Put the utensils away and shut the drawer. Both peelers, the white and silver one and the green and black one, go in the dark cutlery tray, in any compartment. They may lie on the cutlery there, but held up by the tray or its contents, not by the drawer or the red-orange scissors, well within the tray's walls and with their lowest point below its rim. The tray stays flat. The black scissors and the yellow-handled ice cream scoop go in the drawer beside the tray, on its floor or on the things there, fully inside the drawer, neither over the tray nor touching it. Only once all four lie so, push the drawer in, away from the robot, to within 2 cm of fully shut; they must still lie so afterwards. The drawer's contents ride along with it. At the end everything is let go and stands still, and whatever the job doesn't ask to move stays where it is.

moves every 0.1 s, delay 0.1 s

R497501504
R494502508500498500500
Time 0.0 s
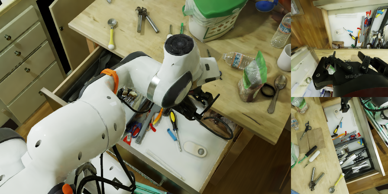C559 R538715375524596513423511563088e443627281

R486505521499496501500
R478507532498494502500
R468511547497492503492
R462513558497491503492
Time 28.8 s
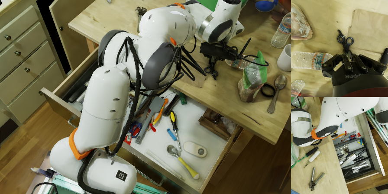C559 R570756447501600499405502532019e492648366

R499501499
R499501498
R499501498
R499501498
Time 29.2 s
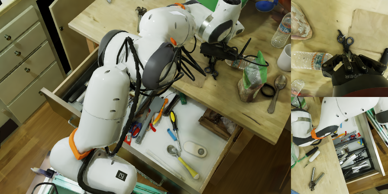C559 R570756447501600500405501531019e492648366

R499501498
R499501498
R499501498
R499500498
R499500498
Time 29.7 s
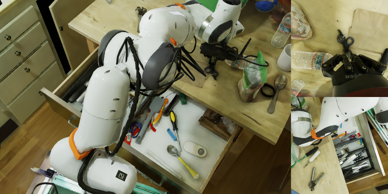C559 R570757447501600500405501530018e492648366

R498500498
R498500499
R498500499
R498500499
R498500499499500501516
R498500499499500501516
R499499499499500501516
R498499500500500501509
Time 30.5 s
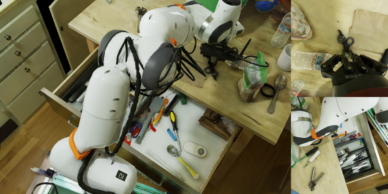C559 R570757446501600500405501531030e492648366

R498499501
R499498501
R499498501
R499498501
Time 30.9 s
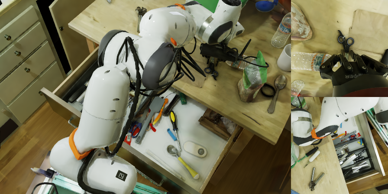C559 R570757446501600500405501531035e492648366

R499498501
R500498501
R500498501
R502498499500499500500
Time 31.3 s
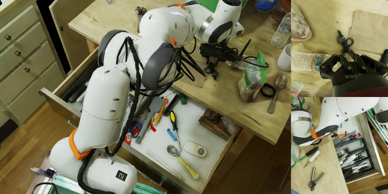C559 R570757446500600499405501531035e492648366

R504498496500498501500
R504498496
R504498497
R503498499
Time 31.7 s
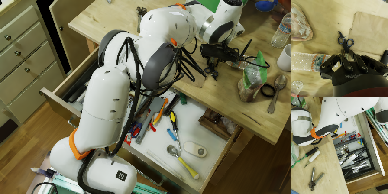C559 R570757445500600499404500529035e492647366

R502499500
hold
hold
hold
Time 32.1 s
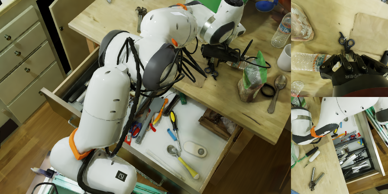C559 R571757444499600499404500529035e492647365

hold
hold
R501500501500500499465
R500500501500500499465
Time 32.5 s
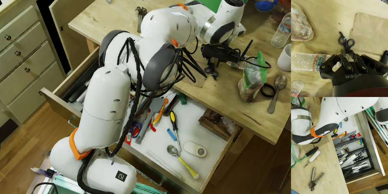C559 R571757445499600499404500529033e492647365

R500500501500500499469
R501500500500500499478
R501500500500500499479
R501500500500500499479
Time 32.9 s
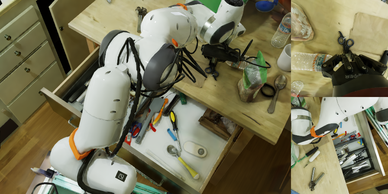C559 R571756445499600500404500529021e492647365

R501500500500500499479
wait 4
R500497499
R500494499
R499487499
R499480499
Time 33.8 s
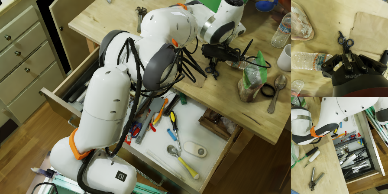C559 R571756445500600500404500529021e492647365

R499480498
R499482496
R499489495
R499494494
